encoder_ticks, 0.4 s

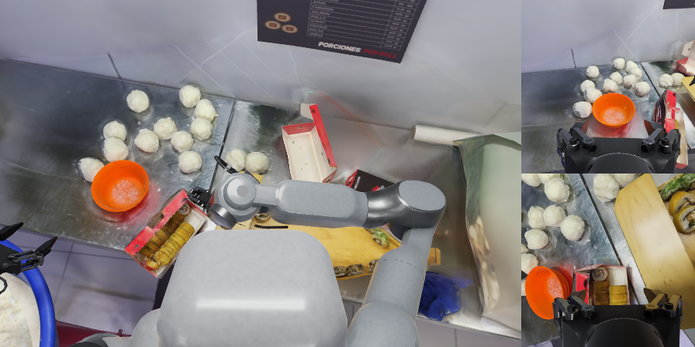R joints 7 64 -50 115 156 35 75, 388 104 168, 26 35 -90, -54 -72 -43, 89. L joints 135 -50 -113 -123 -52 34 49, 289 450 304, 75 -31 -59, -37 -93 2, 89. Camera -22 -46 1253, 43 1 -90, 0 -100 -1
2127,2771,1483,3354,3818,2444,2904,89,3587,1484,764,649,1453,2440,2606,89

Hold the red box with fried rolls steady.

2114,2815,1490,3348,3855,2457,2941,89,3587,1484,764,649,1453,2440,2606,89
